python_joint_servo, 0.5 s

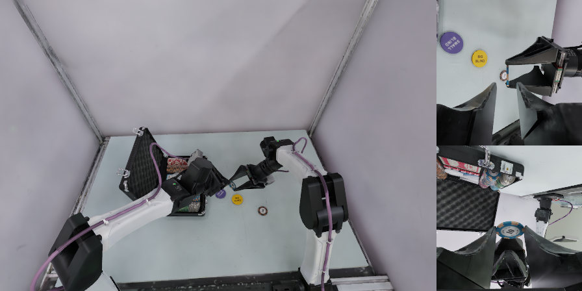R joints 9 116 93 -67 -45 77, 350 -105 149, -11 70 -71, -94 -31 -15, 39. L joints -46 98 74 -12 -7 -66, 336 -57 183, 64 -49 -59, 12 -70 71, 27. Camera -79 -14 869, 66 -3 -75, -5 -100 0
right.servo_j([0.160, 2.024, 1.619, -1.174, -0.777, 1.346])
right.gripper.move(0.039)
left.servo_j([-0.796, 1.710, 1.285, -0.215, -0.118, -1.146])
left.gripper.move(0.027)

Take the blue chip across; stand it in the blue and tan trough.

right.servo_j([0.158, 2.031, 1.633, -1.178, -0.774, 1.342])
right.gripper.move(0.028)
left.servo_j([-0.796, 1.710, 1.284, -0.215, -0.117, -1.146])
left.gripper.move(0.028)
